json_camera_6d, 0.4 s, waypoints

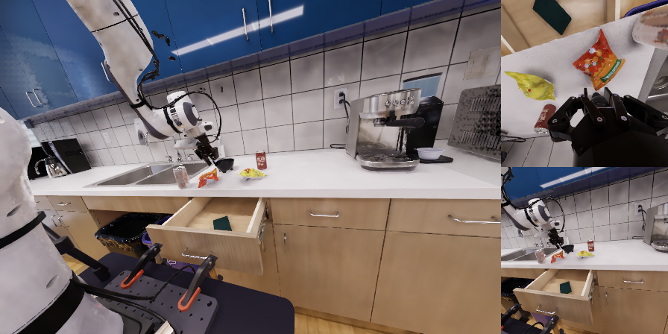R -196 -17 761, 29 79 54, -87 -2 49, 45. Camera 464, -14 -94 -30
{"arm": {"position": [-0.196, -0.017, 0.761], "rotation": [-0.398, 0.616, -0.680, -0.871, -0.020, 0.492], "gripper": 0.045}}

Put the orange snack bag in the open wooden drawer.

{"arm": {"position": [-0.208, -0.024, 0.785], "rotation": [-0.411, 0.629, -0.660, -0.863, -0.035, 0.504], "gripper": 0.045}}
